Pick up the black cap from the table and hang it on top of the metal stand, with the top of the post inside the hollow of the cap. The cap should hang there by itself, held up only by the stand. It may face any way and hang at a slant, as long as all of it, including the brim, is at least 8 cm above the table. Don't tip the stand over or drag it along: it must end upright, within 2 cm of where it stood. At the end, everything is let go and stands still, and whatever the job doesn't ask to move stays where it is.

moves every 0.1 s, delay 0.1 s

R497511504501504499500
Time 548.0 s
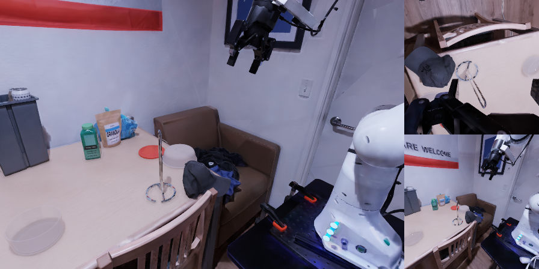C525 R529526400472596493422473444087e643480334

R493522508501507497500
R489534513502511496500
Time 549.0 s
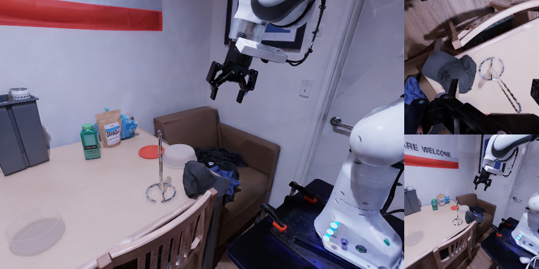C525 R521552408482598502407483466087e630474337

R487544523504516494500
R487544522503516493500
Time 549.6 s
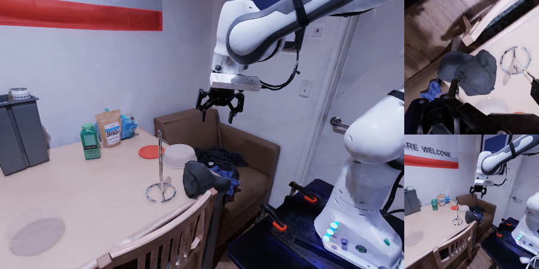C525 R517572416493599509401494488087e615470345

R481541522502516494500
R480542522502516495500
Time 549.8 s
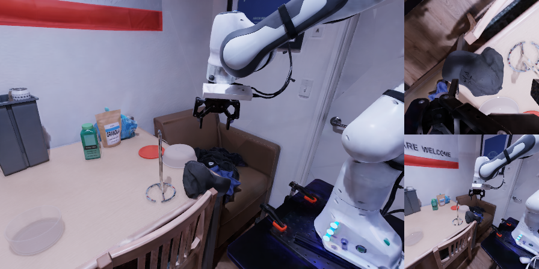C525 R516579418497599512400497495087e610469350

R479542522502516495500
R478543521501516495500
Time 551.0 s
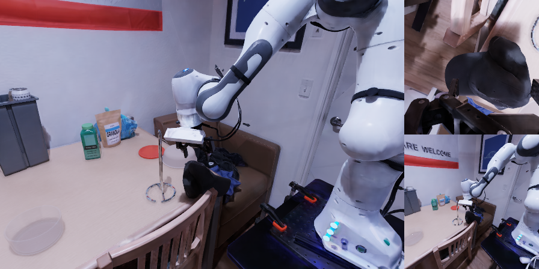C525 R503618432516598513407511536087e582480397

R481531510502504497500
R484525510502503497500
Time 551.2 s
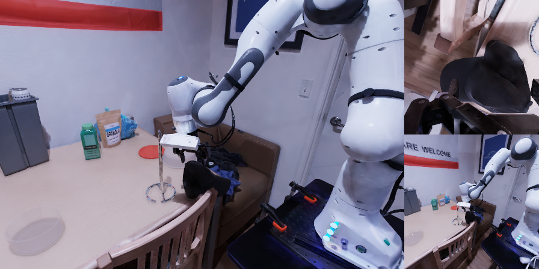C525 R501623433517598513408511537087e578484401

R487518509502502498500
R489514508502502498500
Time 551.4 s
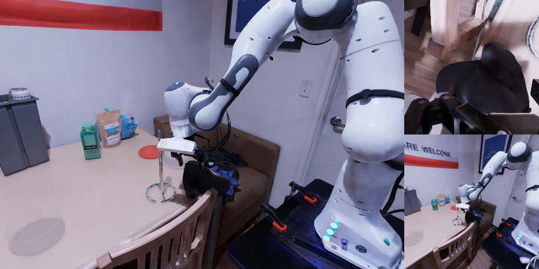C525 R498628433518598512408512538087e575488404

R491511508503501498500
R492509508503501498500
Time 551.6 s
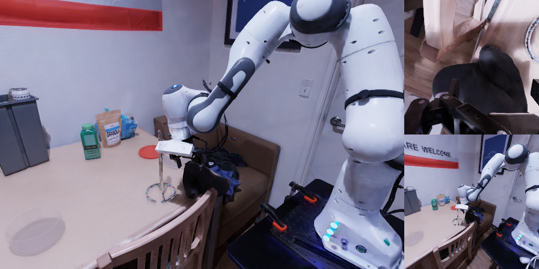C525 R497630434518598512409512539087e573490406

R493508507503501498500
R494507507503501498500
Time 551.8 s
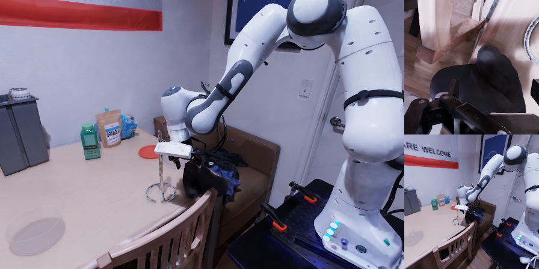C525 R496632434518598512409512538087e572491406

R494507507503501498500
R495506507503501499500
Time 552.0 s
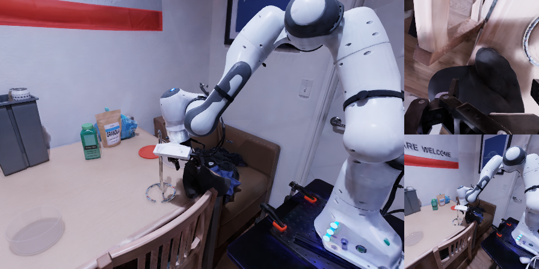C525 R495633434518598512409512538087e571492407

R497504506502501499500
R498501506502501499500
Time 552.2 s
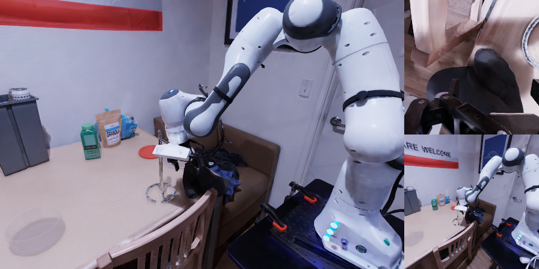C525 R495634434518598512409513538087e570493407

R498500506503501499500
R498499506503501499500
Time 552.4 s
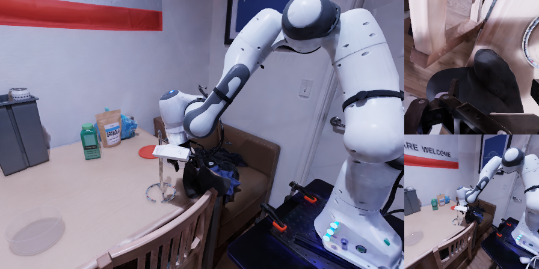C525 R495635434518598512409513539087e570493408

R498499506503501499500
R499499505
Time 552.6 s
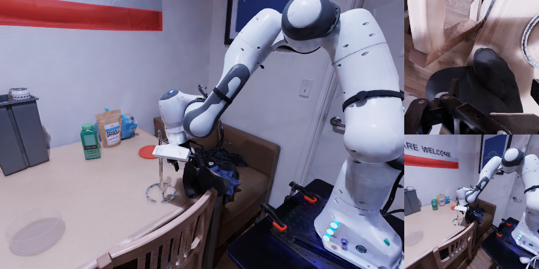C525 R495635435518598512409512539087e570494408

R500499503
hold
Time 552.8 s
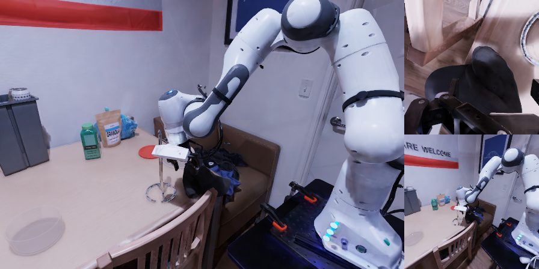C525 R494635435519597514409512539087e569494407

hold
hold
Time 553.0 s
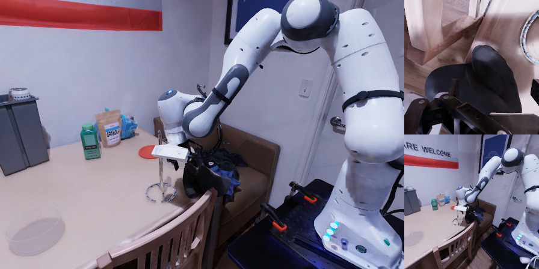C525 R494634436519597514409512540087e569494407

hold
hold
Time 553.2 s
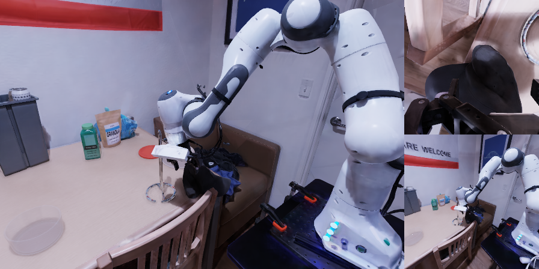C525 R494634436519597514409512540087e569494407

R500511502
R500522505
R499535508499499500500
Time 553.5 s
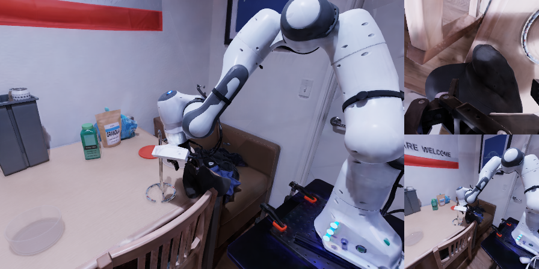C525 R495635436520597515409513540087e569494407

R497545509
R496548509
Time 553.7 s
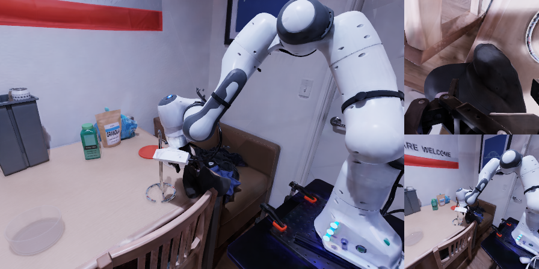C525 R496640437521597515409514539087e567497409

R496546507499499502500
R495533504
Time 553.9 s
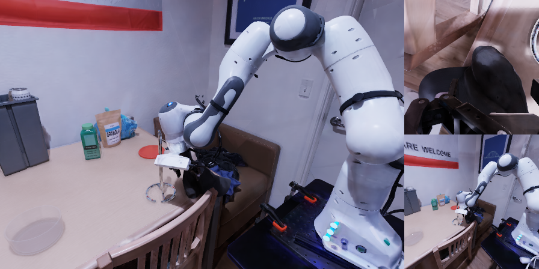C525 R496647439522596515409515539087e565501411

R496527503
R496522503
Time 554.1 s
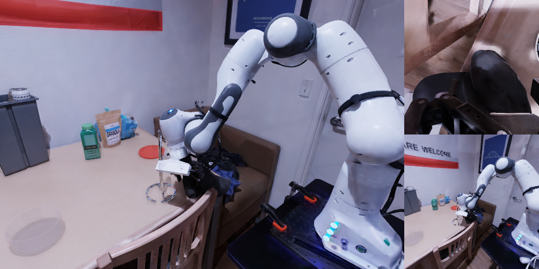C525 R497652440522596514409515539087e563505413

R497520503
R497517502
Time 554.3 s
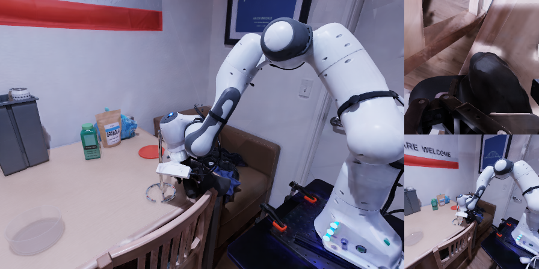C525 R497656440522596515409515539087e562507413

R497515501
R496513500
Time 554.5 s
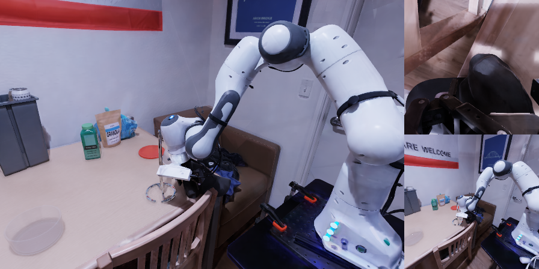C525 R498658441522596515409515539087e561508414

R496511500
R496511500
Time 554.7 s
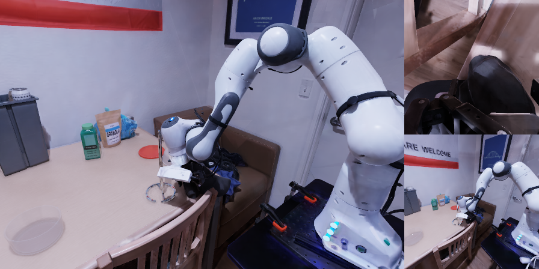C525 R498660441522596515409515539087e560510414

R497511500
R497511500
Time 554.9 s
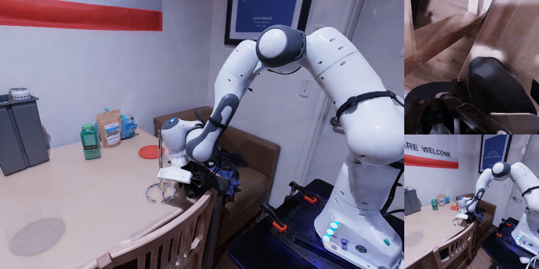C525 R498661441522596515409515539087e560511414

R496508500
R496505499
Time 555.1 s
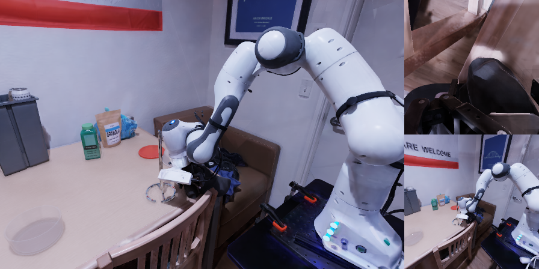C525 R499663441522596515409515539087e559511415

R495502499
R495501499
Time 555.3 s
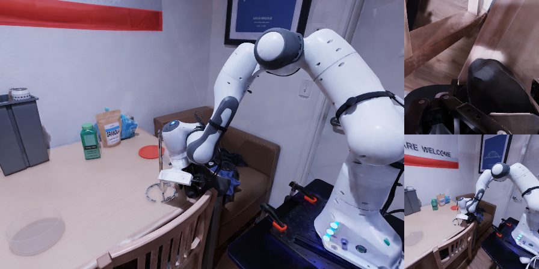C525 R499664442522596515409515539087e559512415

R495500498499500503460
R495501498499500503460
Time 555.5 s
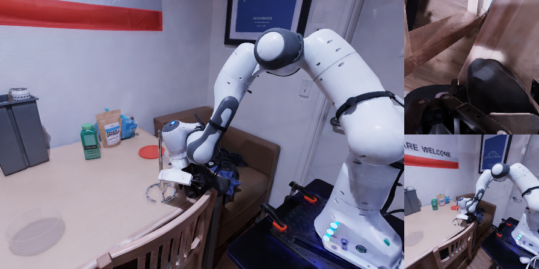C525 R498664442522596515409515539086e559512415

R497501498499500502460
R499501499499500501460
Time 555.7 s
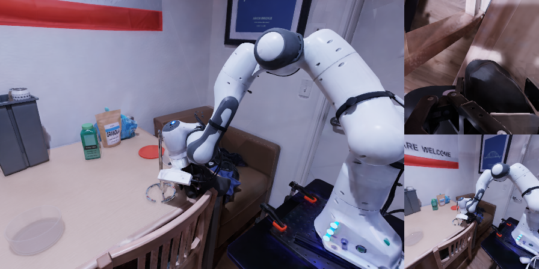C525 R498664442521597515409514538071e559512415

R500500499499500501460
R500500499499500501460
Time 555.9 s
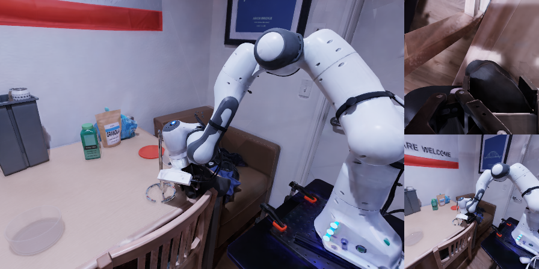C525 R497664442520597514409514538062e559512415

R500500499499500500460
R501500499499500500460
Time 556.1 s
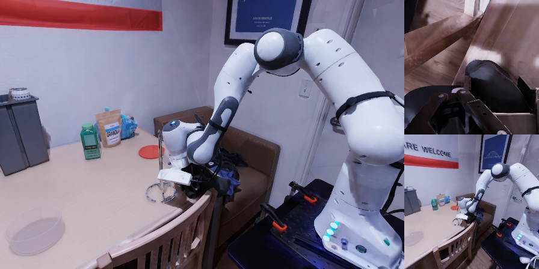C525 R497664442520597514409513538060e559512415

R501500499499500500460
R501500499499500500460
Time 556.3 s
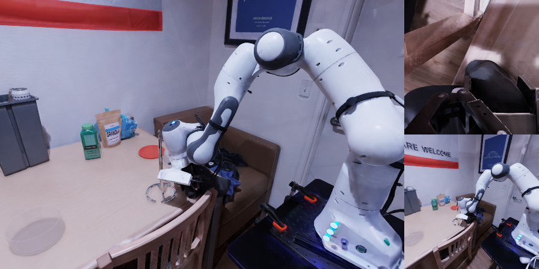C525 R497664442520597514409513538059e559512415

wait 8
R501487499499499502490
R501474499499498503490
R500452499499496506490
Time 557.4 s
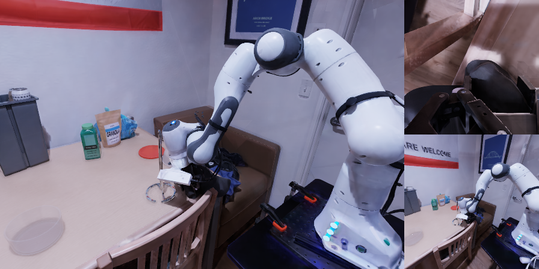C525 R497663442520597515409513538059e559512415

R503433498498495507490
R506419496497493509490
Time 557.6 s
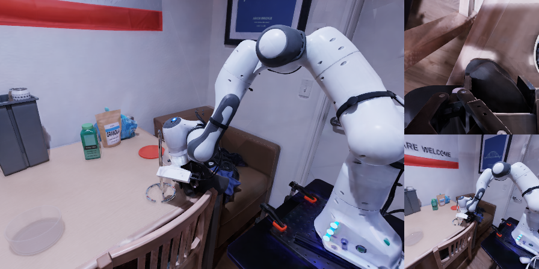C525 R495659442516598515408509537059e561509414

R509412494497492510490
R510410492497490512490
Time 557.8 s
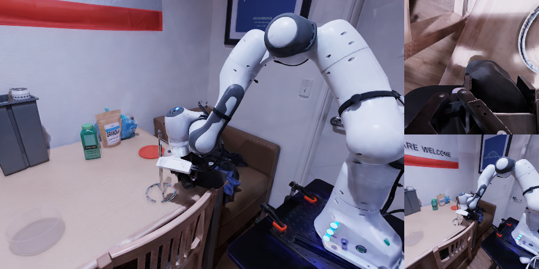C525 R492649443510598515406504535059e566502412

R510411489497489513490
R509412487497488514490
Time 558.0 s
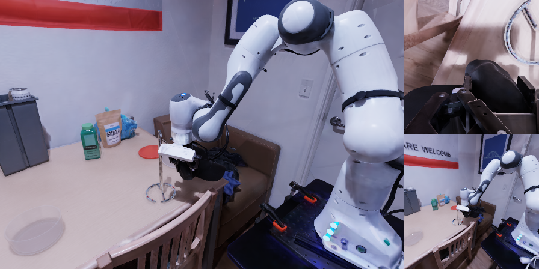C525 R491636443502599514405498531059e572493409

R509413487498488515490
R509414488499487515490
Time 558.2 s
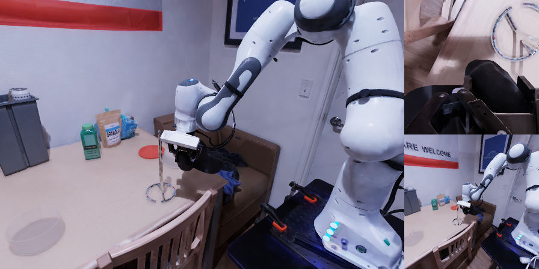C525 R489624441493599512404490526059e579486405

R510416490500487515490
R510418491501487514490
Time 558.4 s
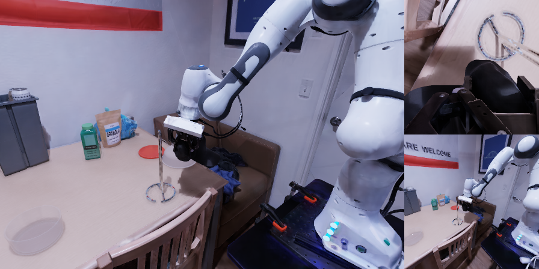C525 R487611440482598509404481522059e586480399

R510420492501487514490
R503425488502487514490
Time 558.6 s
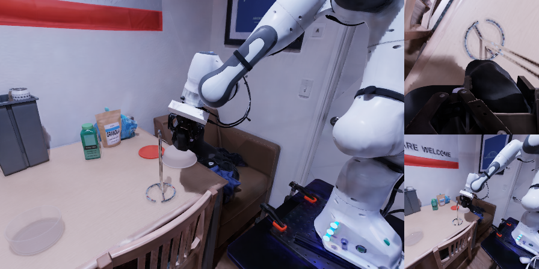C525 R485598439472596506406472517058e591475392

R494429484503488514490
R486449478504489510490
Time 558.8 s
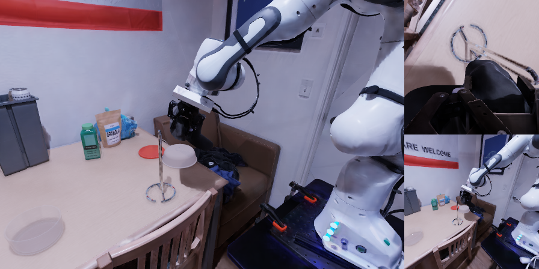C525 R483587438463593504408463512058e594471383

R479468474503491506490
R475483473501492504490
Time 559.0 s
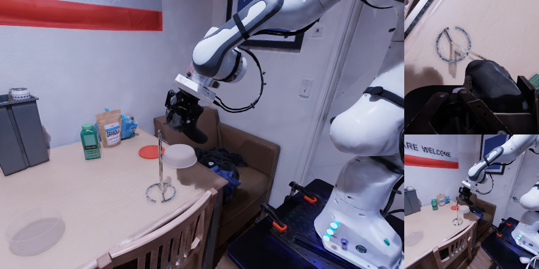C525 R479578435457590504410456508058e595470375

R470493474499493504490
R469498478499495504490
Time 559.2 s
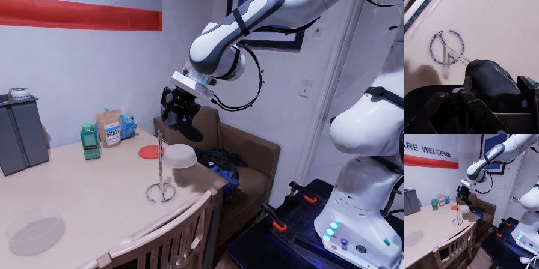C525 R476576431455589504411455504058e595469373

R469501481498496504490
R472503484498498503490
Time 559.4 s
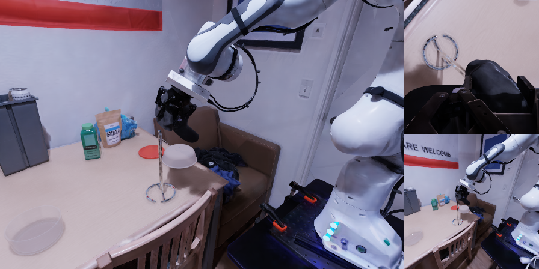C525 R472575428453588503412453502058e594470375

R476503488498498502490
R480502491
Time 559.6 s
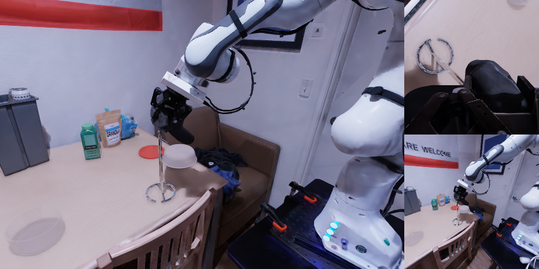C525 R468576426452588502412452501058e593470378

R483501493
R485500494499499502490
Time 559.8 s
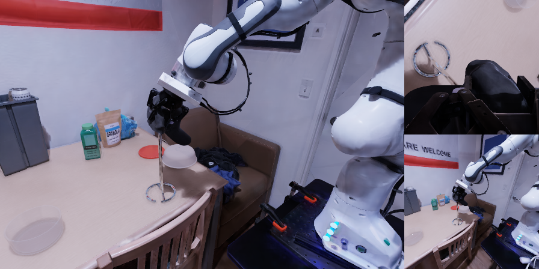C525 R465576424452588502412452501058e592471380

R487500495
R488500495
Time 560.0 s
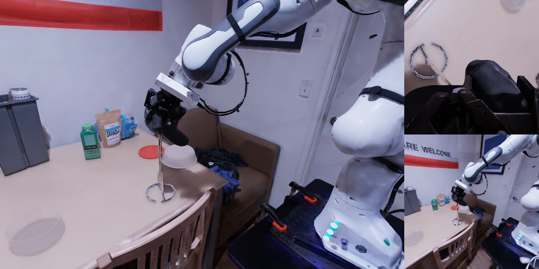C525 R464577423451587501413451500058e591472382

R489500495
R489499496
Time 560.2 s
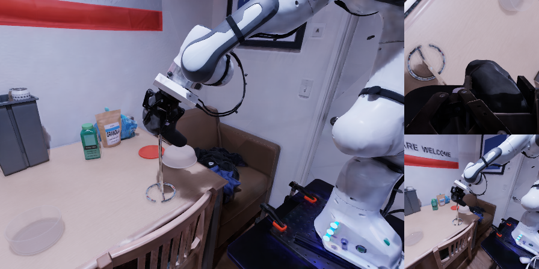C525 R462577423450587501413450500058e591472383

R492499497
R495499499
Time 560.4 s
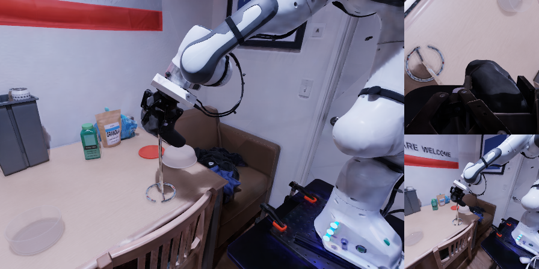C525 R461577422450587501413450500058e590472383

R497499500
R498498501
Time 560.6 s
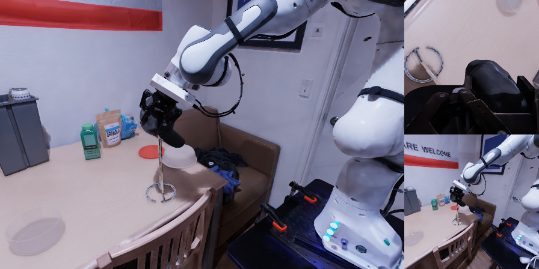C525 R460577421450587501413450500058e590472384

R498498500
R498498500
hold
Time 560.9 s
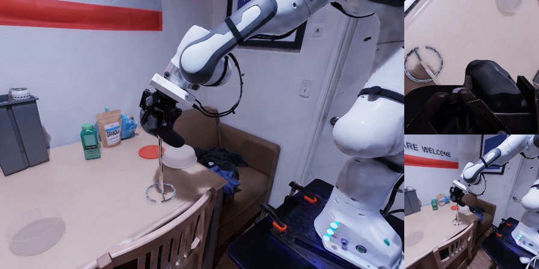C525 R460577422450587501413450500058e590472384

hold
hold
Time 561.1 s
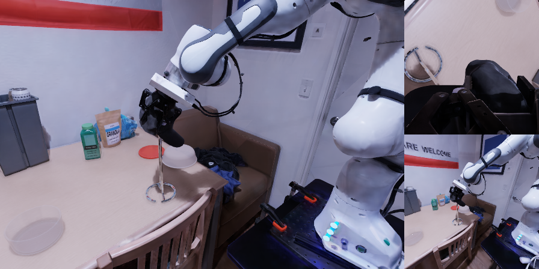C525 R460576422450587501413450500058e590472384

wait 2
R501513500
R500525500
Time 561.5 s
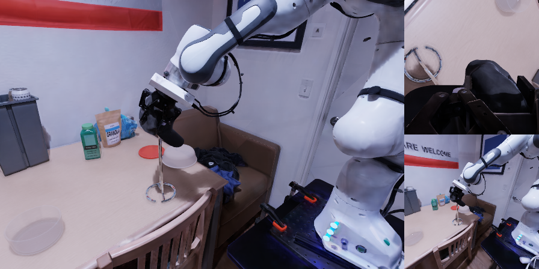C525 R460577422450587501413450500058e590473385

R500538499
R499548499
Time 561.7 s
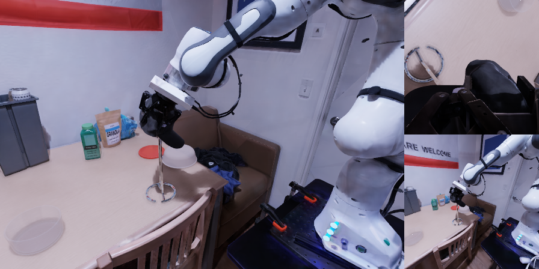C525 R460580422451587501413451500058e589473386

R500538498
R499538498
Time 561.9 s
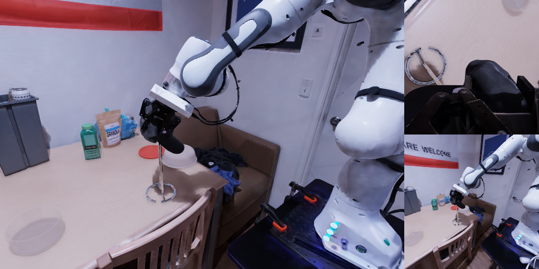C525 R460586422451587501413451500058e587475390

R499537499
R500528499
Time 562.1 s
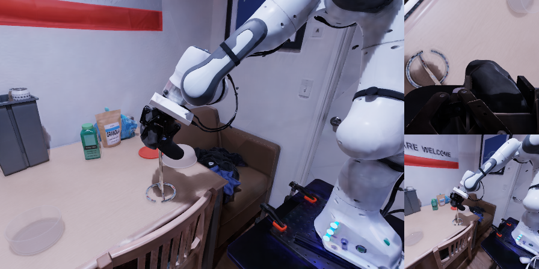C525 R460592422451587500413451500058e584477393

R500528498
R500526499
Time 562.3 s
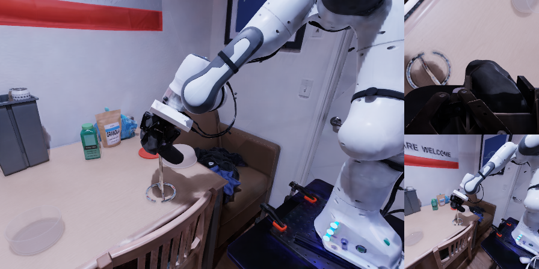C525 R459597422451587500413451500058e582479395

R501524499
R501521499
